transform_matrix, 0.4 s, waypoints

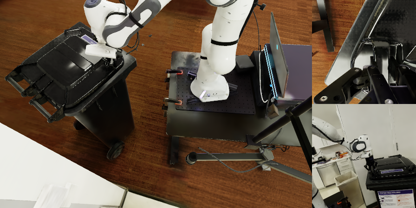R 507 -21 229, 0 -2 -100, 99 -11 0, 24. Camera 229 645 1049, 3 -46 -89, -100 -6 -1
matrix: 0.113 0.994 -0.003 0.507 0.993 -0.113 -0.024 -0.021 -0.024 0.000 -1.000 0.229; gripper: 0.024

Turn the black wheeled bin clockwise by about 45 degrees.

matrix: 0.174 0.985 -0.001 0.501 0.985 -0.174 -0.001 0.025 -0.002 0.000 -1.000 0.229; gripper: 0.000
